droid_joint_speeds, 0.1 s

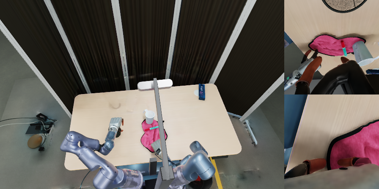R joints 36 -124 -3 -91 -43 85 -78, 252 -55 15, -5 17 -98, 94 34 1, 21, tips -5 100 111, -18 120 141, -21 86 87, -36 86 75, -51 88 65. L joints -52 -68 -16 -125 14 66 49, 387 188 193, -5 -57 -82, 100 -10 1, 35, tips 26 90 117, 47 121 137, 39 78 83, 51 81 67, 66 79 55. Camera -162 50 1397, 57 -2 -82, -7 -100 -3

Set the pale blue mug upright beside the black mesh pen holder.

[-0.02, 0.11, -0.03, -0.35, -0.03, 0.20, -0.15, 0.69, 0.000, 0.000, 0.000, 0.000, 0.000, 0.000, 0.000, 0.000, 0.000, 0.000, 0.000, 0.000, 0.000, 0.000, 0.000, -0.34, -0.12, -0.03, 0.21, -0.22, -0.12, 0.14, 0.28, 0.020, -0.049, 0.045, 0.001, 0.077, 0.003, 0.000, 0.000, 0.000, 0.000, 0.000, 0.000, 0.000, 0.000, 0.000]
